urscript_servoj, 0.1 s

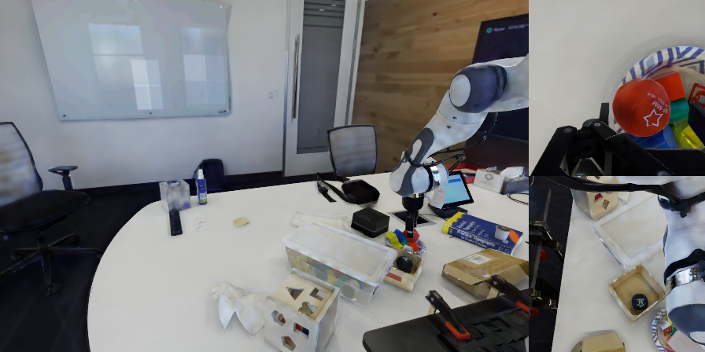R joints -11 54 -10 -99 -5 153 -51, 591 -245 75, -6 -17 -98, -62 78 -10, 77. Camera -151 621 662, 89 -29 -35, -30 -95 1
servoj([-0.1890, 0.9481, -0.1758, -1.7300, -0.0948, 2.6732, -0.8871])
rq_move(32)

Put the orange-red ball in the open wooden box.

servoj([-0.2037, 1.0145, -0.1696, -1.6751, -0.0964, 2.6887, -0.8941])
rq_move(33)
